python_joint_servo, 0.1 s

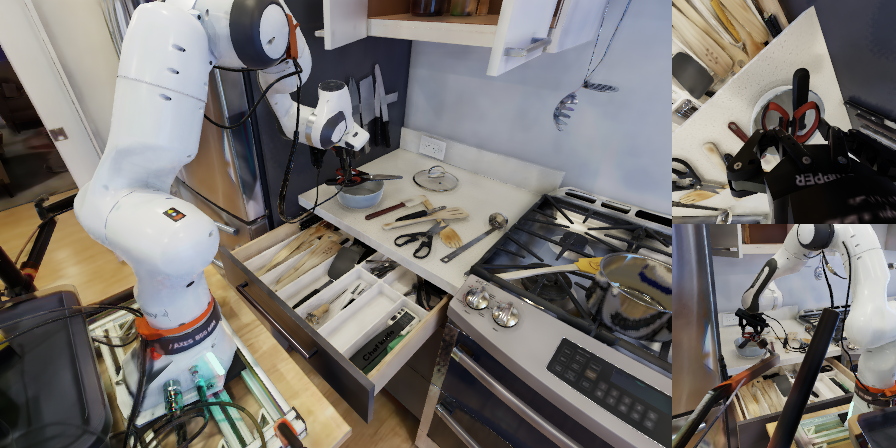R joints 18 28 5 -114 4 166 53, 649 270 117, 33 19 -93, 52 78 34, 59. Camera -36 -496 639, 52 63 -58, 76 -65 -2
arm.servo_j([0.306, 0.496, 0.086, -1.998, 0.068, 2.893, 0.921])
arm.gripper.move(0.059)

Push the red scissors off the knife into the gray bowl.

arm.servo_j([0.306, 0.497, 0.086, -2.000, 0.069, 2.895, 0.922])
arm.gripper.move(0.018)
